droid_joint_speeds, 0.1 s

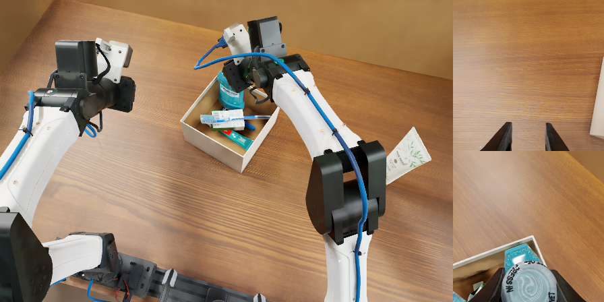R joints 33 130 114 -30 -13 -15, 496 102 168, 46 54 -70, 78 -63 2, 32. L joints 13 74 54 -27 8 9, 361 309 200, 70 2 -71, 3 -100 0, 26. Camera -17 -22 823, 41 11 -90, 27 -96 1

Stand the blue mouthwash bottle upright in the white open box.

[0.01, 0.00, 0.02, 0.03, -0.02, 0.03, 0.83, 0.00, 0.00, 0.00, 0.00, 0.00, 0.00, 0.74]
